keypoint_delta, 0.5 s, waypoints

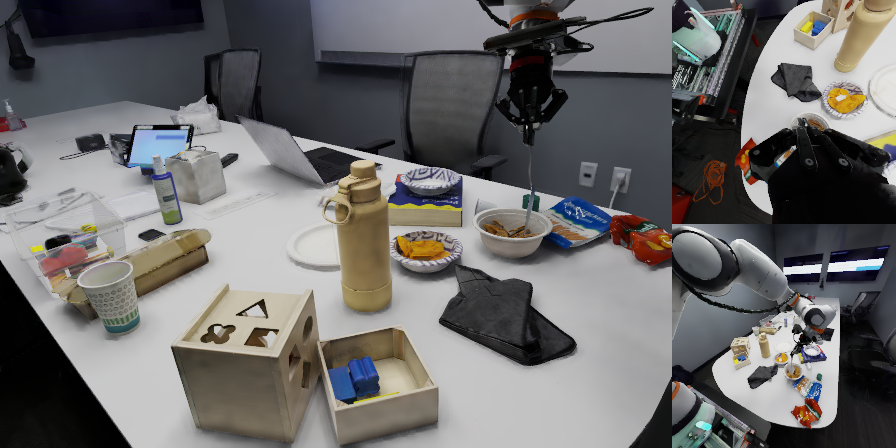R 340 249 830, -17 81 -56, -81 21 55, 4. Camera 491, -4 43 90, 100 9 0

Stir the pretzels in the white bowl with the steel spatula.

R449496500496502504502500498
